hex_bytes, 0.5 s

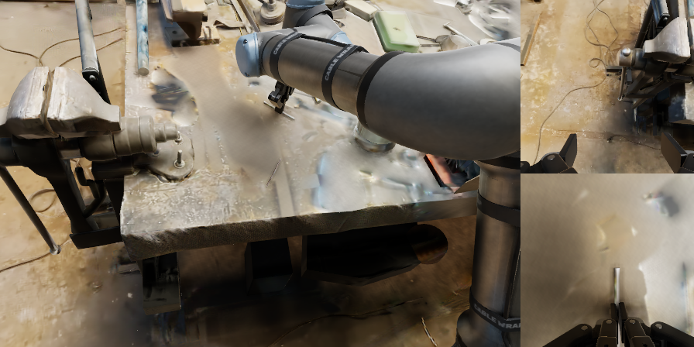R 151 686 712, 1 100 -1, 53 0 85, 6. L -438 330 178, -11 89 45, 95 -3 30, 87. Camera 699, 12 81 58, 99 -14 0

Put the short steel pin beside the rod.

7FD8006B1800800800FFD800800800800800800009
